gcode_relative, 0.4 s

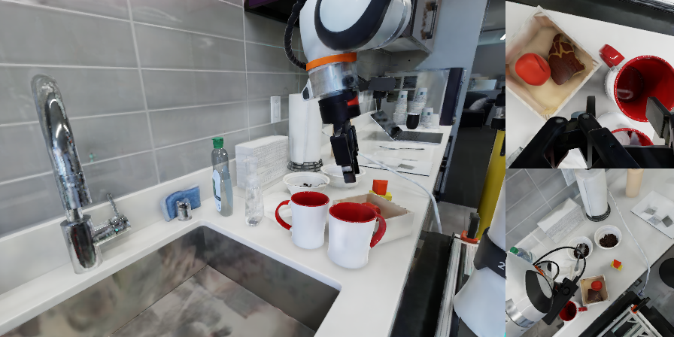R 270 -34 174, -26 -4 -96, -23 97 2, 50. Camera 97 456 353, 65 -70 -31, -74 -67 -4

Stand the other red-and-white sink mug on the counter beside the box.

G91 G1 X1.0 Y-0.2 Z3.2 A-0.1 B-0.4 C-0.1 S50.3
